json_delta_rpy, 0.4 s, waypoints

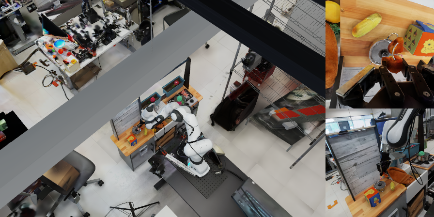R 660 148 300, 16 27 -95, -23 94 23, 34. Camera -612 942 3153, 39 -34 -86, -64 -76 1

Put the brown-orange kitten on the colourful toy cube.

{"arm": {"position": {"x": -9.7, "y": 76.4, "z": -5.3}, "rotation": {"roll": 12.0, "pitch": 10.3, "yaw": -3.0}, "grip": 0.00}}
